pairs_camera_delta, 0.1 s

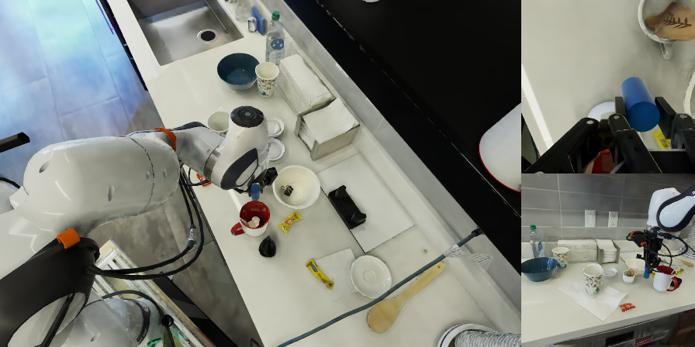R -17 52 904, 2 50 87, 96 -26 12, 30. Camera 927, 0 -45 -89

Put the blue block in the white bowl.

position x=+62 y=-44 z=-16 rotation rx=+0.4 ry=+1.0 rz=+3.2 grip=-30
